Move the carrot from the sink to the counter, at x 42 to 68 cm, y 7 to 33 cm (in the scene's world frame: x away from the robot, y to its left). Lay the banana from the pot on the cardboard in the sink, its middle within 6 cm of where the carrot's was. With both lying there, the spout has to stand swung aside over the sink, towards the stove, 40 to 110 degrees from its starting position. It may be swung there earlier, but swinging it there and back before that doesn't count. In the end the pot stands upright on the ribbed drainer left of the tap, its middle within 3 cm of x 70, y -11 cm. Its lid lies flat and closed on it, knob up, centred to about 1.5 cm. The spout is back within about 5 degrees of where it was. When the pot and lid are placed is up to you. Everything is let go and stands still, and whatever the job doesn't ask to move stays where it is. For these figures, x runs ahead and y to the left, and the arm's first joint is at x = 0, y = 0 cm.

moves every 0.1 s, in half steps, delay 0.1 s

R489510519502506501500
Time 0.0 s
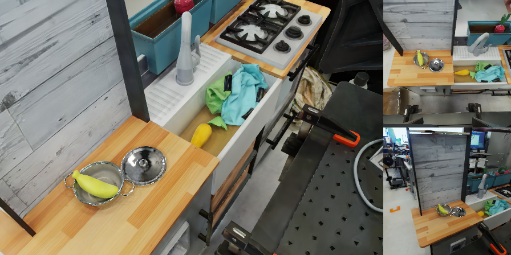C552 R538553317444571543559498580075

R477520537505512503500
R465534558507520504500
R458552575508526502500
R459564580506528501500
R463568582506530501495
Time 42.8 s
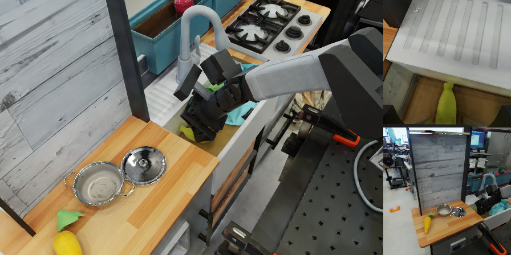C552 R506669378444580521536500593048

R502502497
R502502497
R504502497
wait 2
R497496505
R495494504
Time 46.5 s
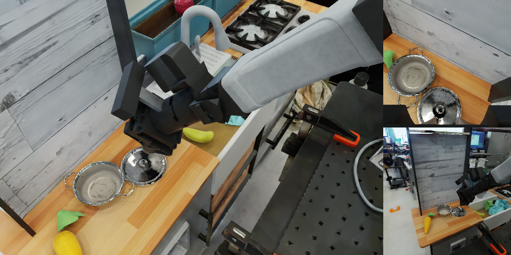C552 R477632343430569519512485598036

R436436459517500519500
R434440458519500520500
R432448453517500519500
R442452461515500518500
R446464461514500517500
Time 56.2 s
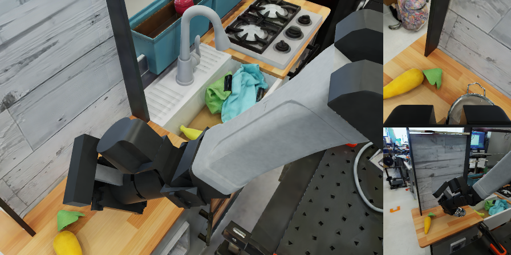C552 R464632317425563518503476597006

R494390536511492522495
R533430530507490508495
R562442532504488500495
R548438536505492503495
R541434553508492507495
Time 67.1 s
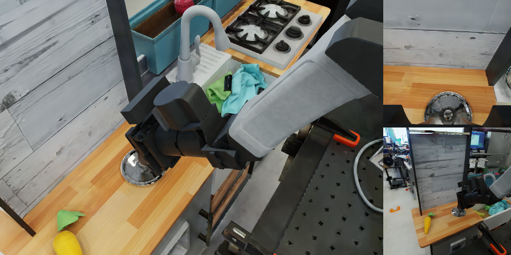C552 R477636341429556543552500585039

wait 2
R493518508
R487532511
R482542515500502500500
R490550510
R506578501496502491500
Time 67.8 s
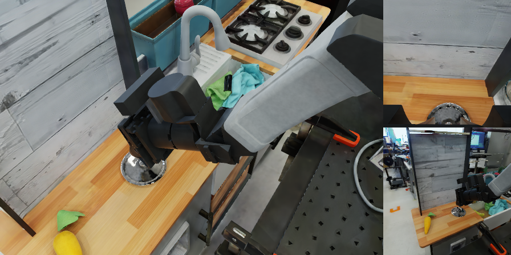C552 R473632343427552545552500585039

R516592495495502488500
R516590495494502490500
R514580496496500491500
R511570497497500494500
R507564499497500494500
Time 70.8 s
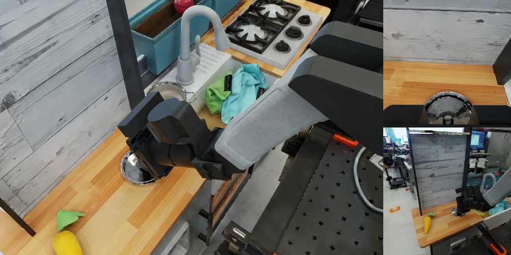C552 R474648343430556544553500585015

R500498500500500500486
R490468506503500506490
R479436513506500510490
R476420514508500511490
R473404515508500514490
R476412514508500511490
R485432510505500507490
R494460503
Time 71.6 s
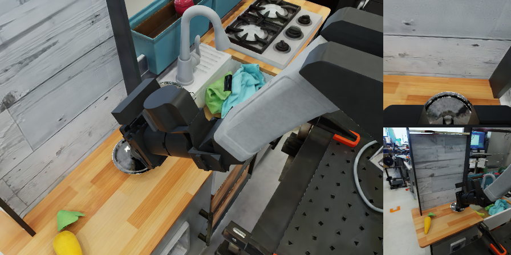C552 R470639345427551546553500585015

R500480500
R503482499
R503482499
R503484499
R501484498
R500484500
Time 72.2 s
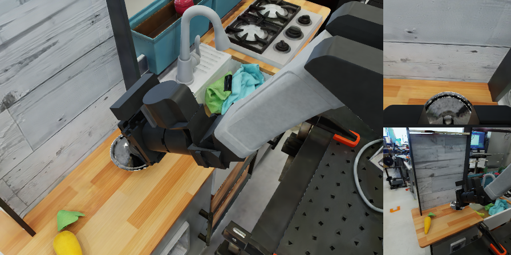C552 R470637345427550546553500585015

R500488500
hold
R505508498
R506514497
R506514497
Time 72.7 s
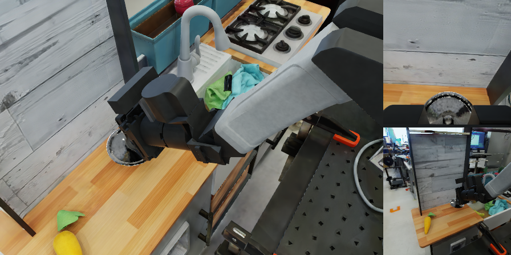C552 R469633346426548546553500585015

R505512498
R505512498
R505510498
R503508499
R503508499
R503506499
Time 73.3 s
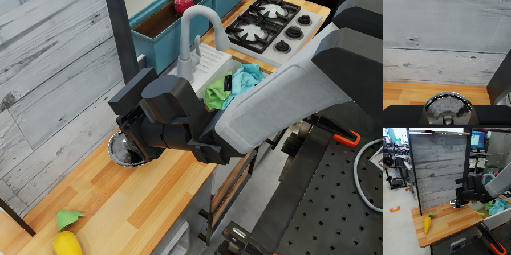C552 R469634345426550546553500585015

R500506500
R502506501
R517486514502500501490
R533466528503498504490
R549452544
R549428564505496507490
R538412572508494511490
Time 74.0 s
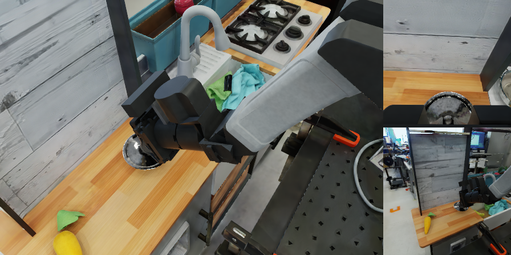C552 R478636347430554546554499584015

R532416570508490511490
R532434562505486507490
R538454556503484504490
R543476558498484499490
R543484563497486496490
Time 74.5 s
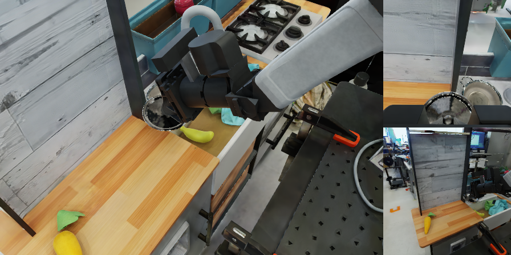C552 R488626363428550548554498584015

R532484562497486496490
R509490569498484499490
R493508570497484498490
R473540561495484497490
R470578541489484491490
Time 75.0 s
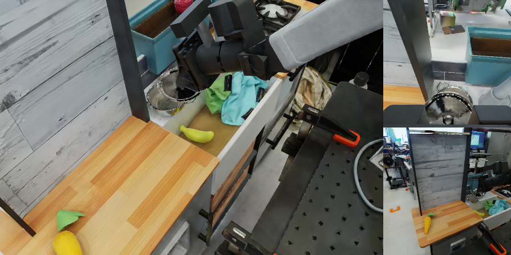C552 R493621380427550546552496585015

R480594512484486488490
R483594497484488488490
R484576496487490490490
R476558505491490495490
R481542501494492499490
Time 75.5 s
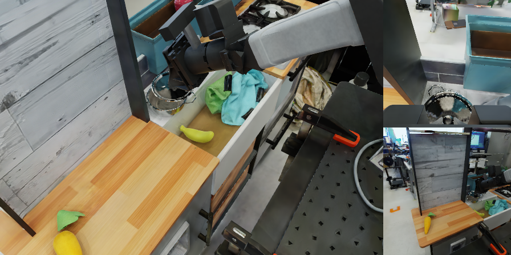C552 R488631387428555542549497587015

R483540497494492499490
R488544493494492499490
R485548494494492499490
R492546489494494499490
R492546489494494499490
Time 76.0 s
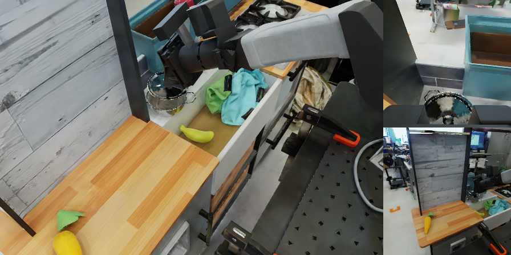C552 R486633389428555541548497588015

R493544492494494499490
R489544496496494500490
R490544494496494500490
R491540491496494500490
R496536486494494499490
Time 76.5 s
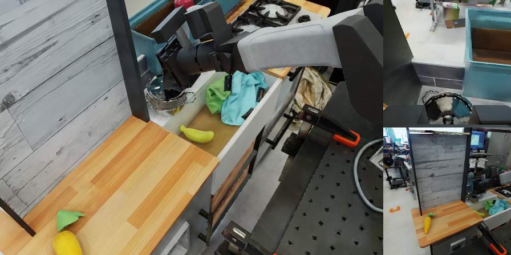C552 R485636390428555541548498588015

R496532486496494500490
R495530488496494500490
R494528490497494501490
R495526488496494500490
R498520487
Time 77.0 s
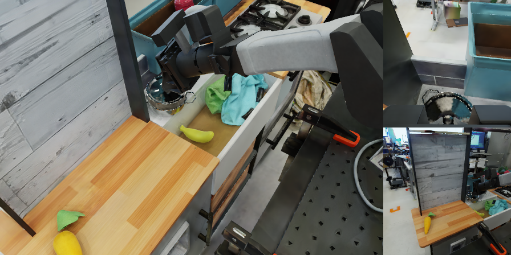C552 R484638390427556540547498588015

R498510492
R497496498
R497496501
R497496501
R499496502
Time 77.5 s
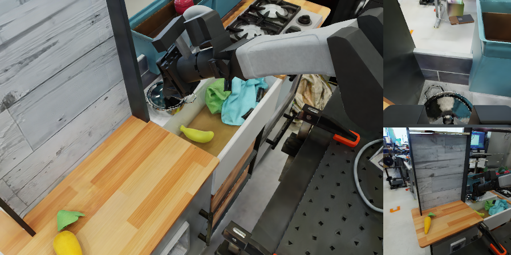C552 R484640389427557537545500589015

hold
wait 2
R500500500502502501524
R500502500500502500524
R500502500500502500522
hold
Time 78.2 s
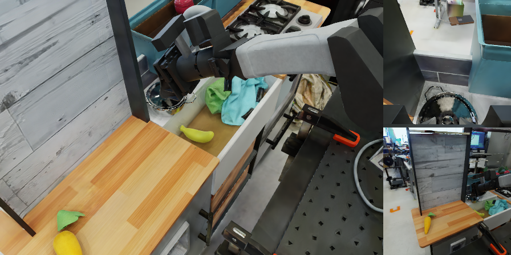C552 R484640389427557537545500589038

hold
hold
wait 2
R492460509506500506500
R483418518511500509500
R488378525515500513500
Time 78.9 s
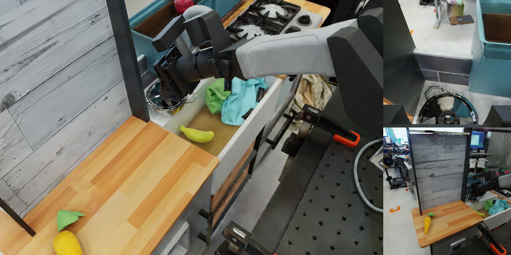C552 R484641388427557537545500589038

R490334534520500518500
R488338534520500518505
R481352542521500519505
R508352534519498520500
R547358519514494517500
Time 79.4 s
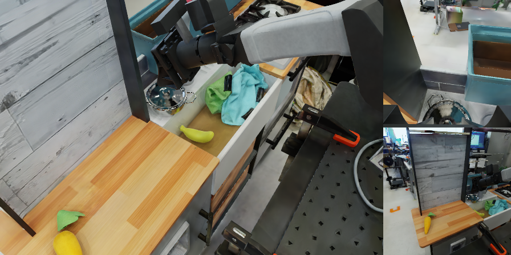C552 R484629389425553539545498589043

R575342510512492516500
R555348529517494519500
R524362543521496519500
R527356534521492519500
R557358513516490516507
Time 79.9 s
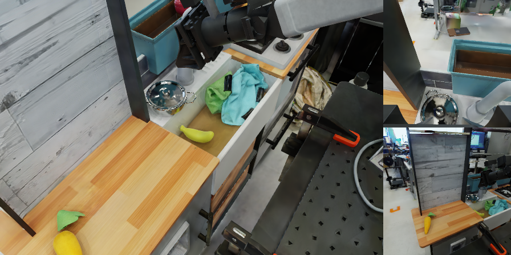C552 R495615390423550539545499589043

R583342503513486514507
R563352519516490516509
R564362538520492518500
R563390531515490515500
R556424515510488510500
